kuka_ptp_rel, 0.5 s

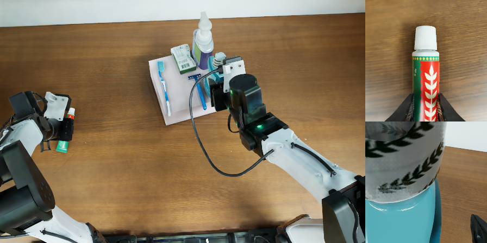R joints 23 87 48 8 11 4, 421 -104 169, 86 16 -49, 21 -98 5, 69. L joints 24 106 57 -20 13 32, 363 369 18, 40 -7 -91, -15 -99 1, 19. Camera 22 29 899, 36 -2 -93, -5 -100 0

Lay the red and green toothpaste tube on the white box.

R: PTP_REL {A1 1.66, A2 -20.64, A3 -4.10, A4 -10.13, A5 1.40, A6 0.60}
R: GRIP(78.3)
L: PTP_REL {A1 -1.64, A2 -16.25, A3 -0.87, A4 -3.97, A5 1.92, A6 -3.09}
L: GRIP(0.0)
